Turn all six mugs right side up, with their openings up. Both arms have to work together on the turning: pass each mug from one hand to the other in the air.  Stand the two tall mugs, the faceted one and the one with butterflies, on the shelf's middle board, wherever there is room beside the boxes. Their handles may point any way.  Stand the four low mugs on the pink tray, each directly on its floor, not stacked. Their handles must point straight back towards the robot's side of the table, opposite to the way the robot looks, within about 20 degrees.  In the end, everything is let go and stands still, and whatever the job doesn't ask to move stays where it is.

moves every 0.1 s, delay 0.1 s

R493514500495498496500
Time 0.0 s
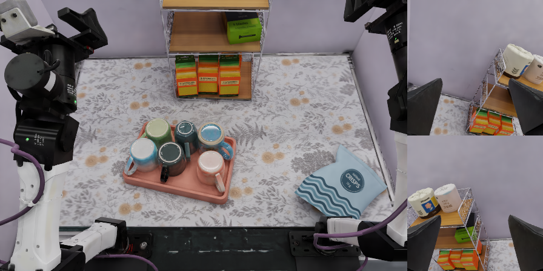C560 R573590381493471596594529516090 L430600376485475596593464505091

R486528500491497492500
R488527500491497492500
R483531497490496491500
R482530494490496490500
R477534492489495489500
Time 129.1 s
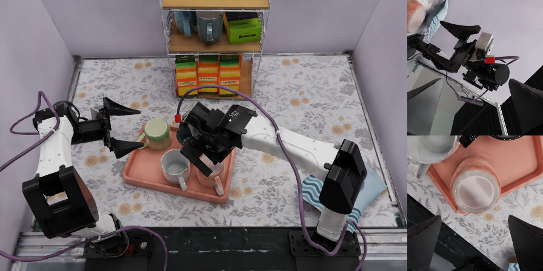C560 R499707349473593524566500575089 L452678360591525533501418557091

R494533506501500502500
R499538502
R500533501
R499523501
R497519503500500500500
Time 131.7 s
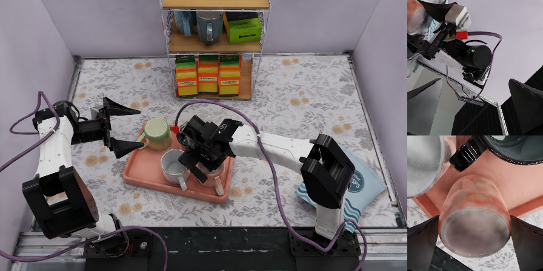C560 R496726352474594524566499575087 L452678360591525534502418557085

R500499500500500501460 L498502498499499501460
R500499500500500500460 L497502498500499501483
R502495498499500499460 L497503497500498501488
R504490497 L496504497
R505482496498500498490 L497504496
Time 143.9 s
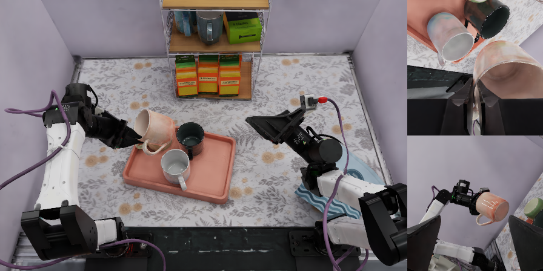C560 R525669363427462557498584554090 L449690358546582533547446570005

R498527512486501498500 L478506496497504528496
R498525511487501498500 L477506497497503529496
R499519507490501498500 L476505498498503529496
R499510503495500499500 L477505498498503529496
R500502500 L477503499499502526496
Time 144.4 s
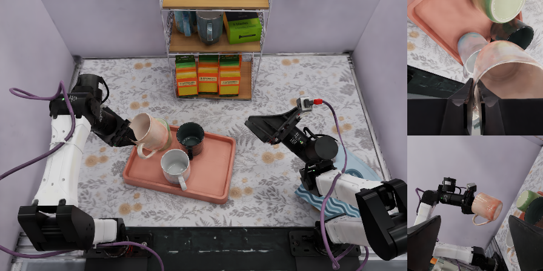C560 R524676366427471562501590543090 L443691358518594529563466570005

L479502500499501523496
R500498499 L480501501499501522496
R500498499 L482501502499501523496
R500498499 L485500502500501519496
L485500503500502520496
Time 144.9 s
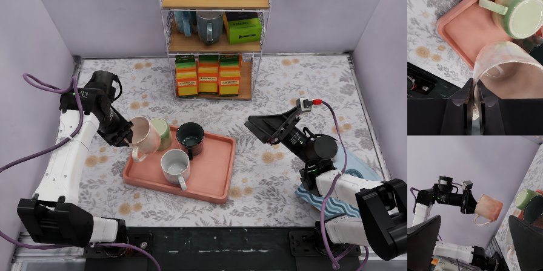C560 R524676366427472563501591541090 L439693357495596527572485568005

R500498499 L485500504501503521496
R500498499 L487499504501503517496
R499498499 L489499503501502512496
R499498499 L489497502501500508496
R499498499 L490497502501500507496
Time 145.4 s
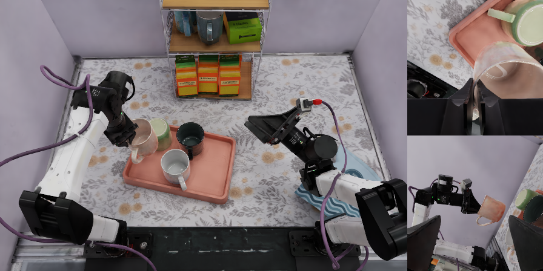C560 R524676366427472563501591542090 L438694358482595527576496565005

R500498499 L491497502501500506496
L492497502501500505496
L493497502501500504496
L496498501500500503496
L498499500
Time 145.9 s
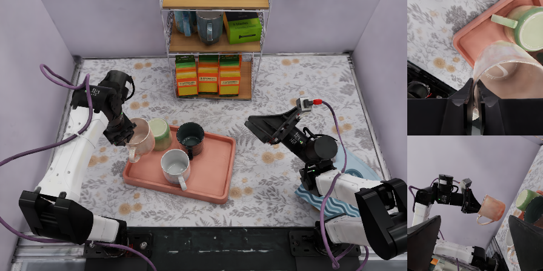C560 R524676366427471562500591542090 L436693358478594527575498566005

hold
hold
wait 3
L503508503502501501496
L505515506503501501496
L505528507504501501496
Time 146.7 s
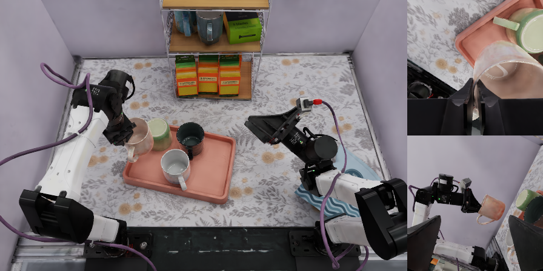C560 R524676366427471562500591542090 L435693359476593527575500566005

L505539508504500500496
L503543506505499500496
L502541507506499499496
L502537507507498499496
L502532507506498498496
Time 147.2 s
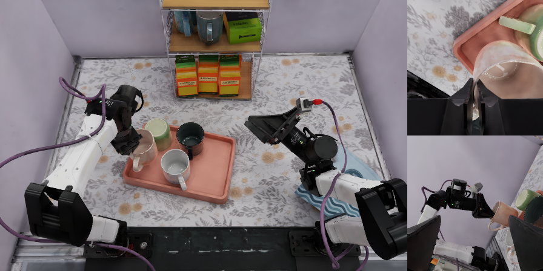C560 R524676366427471562500591542090 L436708358475594525576503564005

L502527506506498499496
L502517506506498499496
L502514504505498499496
L502513502504499499496
L501515500503499499496
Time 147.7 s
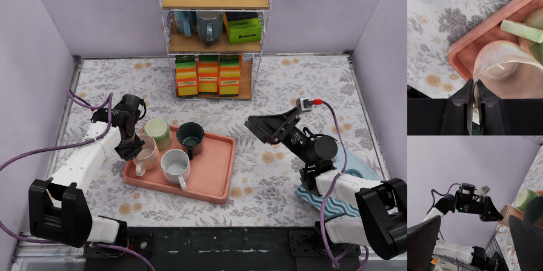C560 R524676366427471562500591542090 L436717359475593526576502565005

L500515498
L500513498
L501512499
L501512499502499499496
L501512498
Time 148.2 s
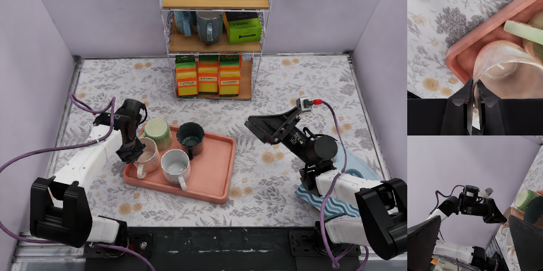C560 R524676366427471562500591542090 L436721358475593526576502565005

L501509499
L501508498
L501506499
L501505499
L500505498
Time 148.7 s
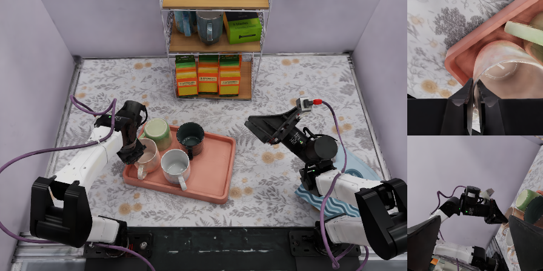C560 R524676366427471562500591542090 L436722358475593526576502565005

L500505498
L500504498
L501502499
L501502499
L501502499
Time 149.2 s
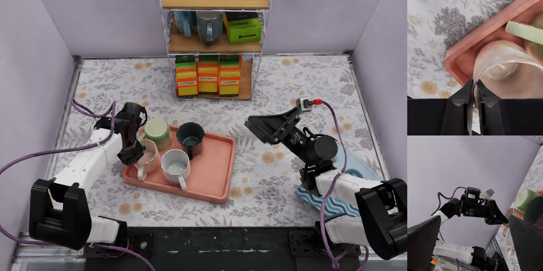C560 R524676366427471562500591542090 L436723358475593528576501565005

L501502499
L501502500
L501502500
L501502500
L501502500
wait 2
L501501499499500500534
L500500498499500500534
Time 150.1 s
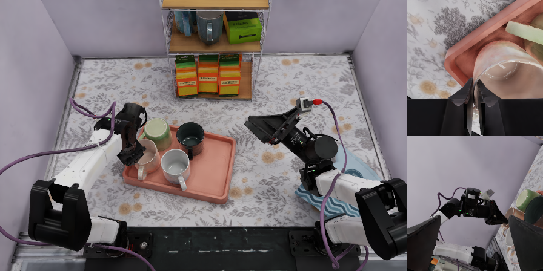C560 R524676366427471562500591542090 L436723358475593528575500566007

L500499497498500500529
L498498494496500501500
L497489490495500501500
L496479487493501502500
L498460485493499502500
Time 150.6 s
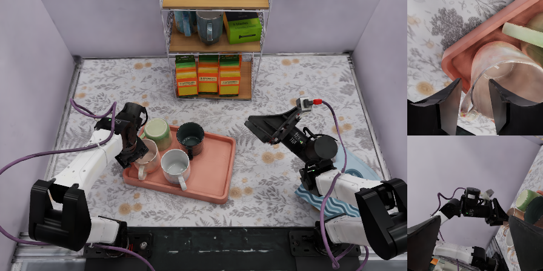C560 R524676366427471562500591542090 L436723358475593529575499566038

L500443485494496502500
L513447482496491502500
L522460476496485502500
L521478473495484502500
L522491473494483503500
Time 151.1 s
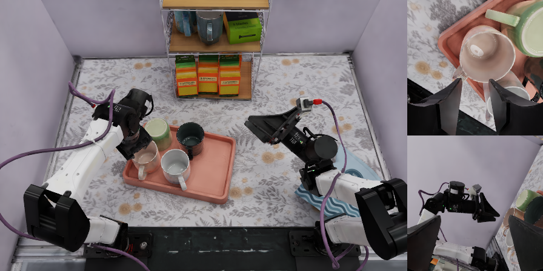C560 R524676366427471562500591542090 L444707357477593529571496570038

L520496475495483503500
L522497478496485504500
L514496483497488504500
L508495486498490504500
L505494488499491504500
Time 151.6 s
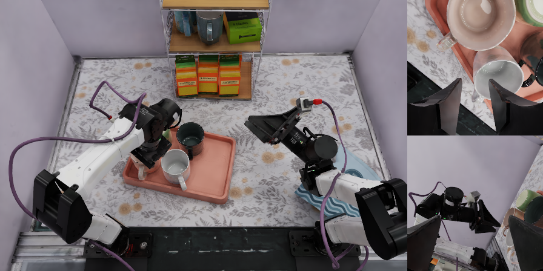C560 R524676366427471562500591542090 L457708351475594523561497579038

L505494489498494505500
L505494490498495505500
L502494492498496505500
L499494492498496505500
L498493492498497505500
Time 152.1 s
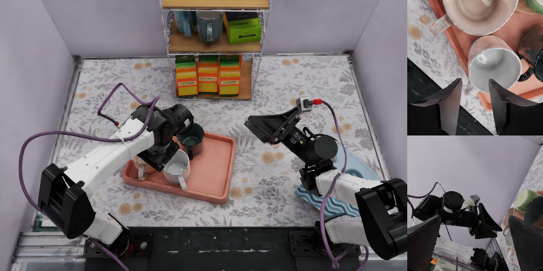C560 R524676366427471562500591542090 L463709349474594522556496583038

L498493492498498505500
L498493492497499505500
L496493492497499505500
L493492493497499505500
L491492494497499505500
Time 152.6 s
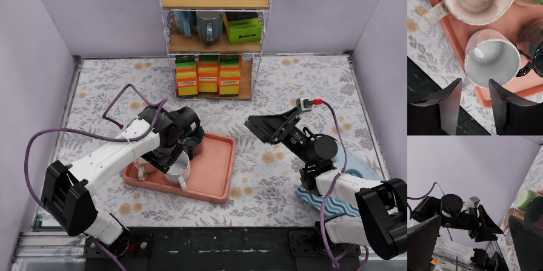C560 R524676366427471562500591542090 L466709348473594522554496584038

L490492494497500505500
L490492494497501505500
L490493494497501505500
L491494494497501505500
L491496494497501505500
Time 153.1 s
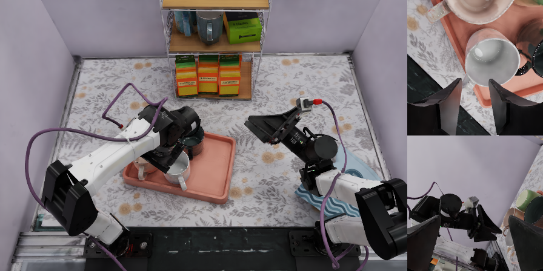C560 R524676366427471562500591542090 L466708348473594521553496585038

L492498495498501504500
L495499497499501503500
L497500499
hold
hold
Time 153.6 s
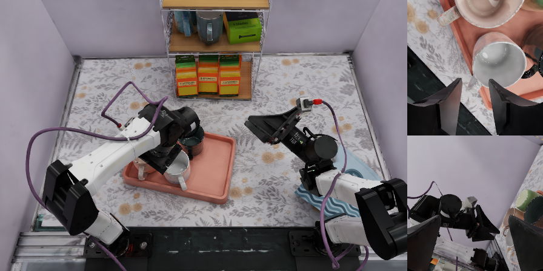C560 R524676366427471562500591542090 L463707346469593519553500585038

hold
hold
L503511502501501498500
L504522503502501497500
L504522503502501497500
L503524502
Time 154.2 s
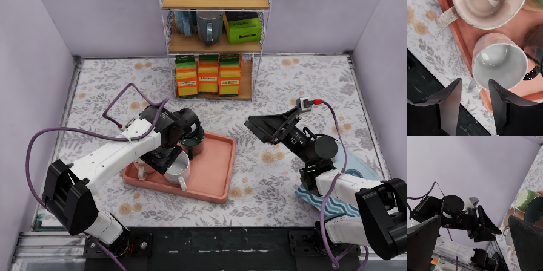C560 R524676366427471562500591542090 L463710346468593519554501584038

L504519503503500497500
L502520501
L501518500501500498500
L502515501
L502513501
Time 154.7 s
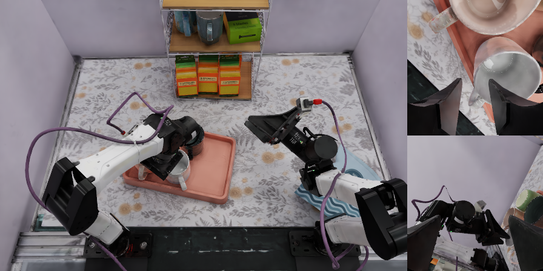C560 R524676366427471562500591542090 L463717346468593519555502584038

L501512500
L501513499501499499500
L500512499
L501511500
L500509500
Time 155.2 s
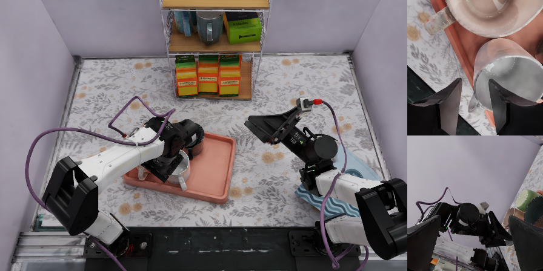C560 R524676366427471562500591542090 L463721346469593519555501583038

L501507500
L500505500
L500505499
L500505499
L500505499
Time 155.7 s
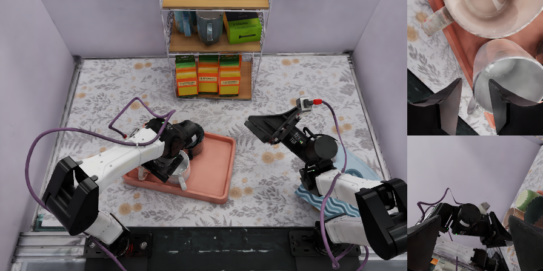C560 R524676366427471562500591542090 L463721346469593520555501583038

L500504499
hold
hold
hold
hold
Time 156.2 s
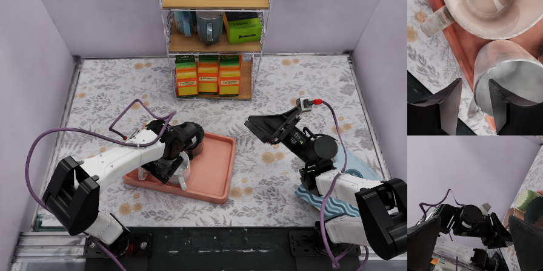C560 R524676366427471562500591542090 L463723346469593520554501584038

hold
hold
L500499500500501500462
L500499500499501500462
L499500500499501500476
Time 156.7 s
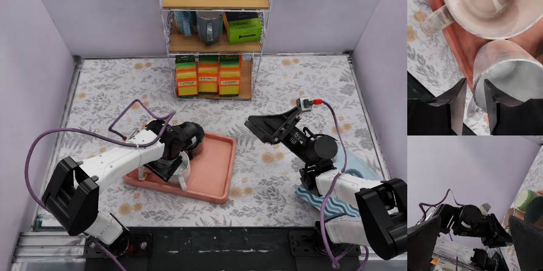C560 R524676366427471562500591542090 L463723346469593520554500584015

hold
hold
hold
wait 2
L499498498
L498495497498500501496
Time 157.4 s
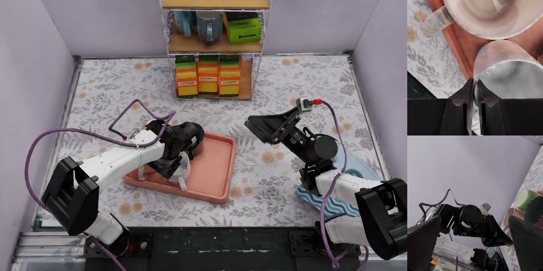C560 R524676366427471562500591542090 L463723346469593520555500584005

L499490498499500500496
L501485500
L501485507501508499495
L501486514502516498496
L498489519503521497496
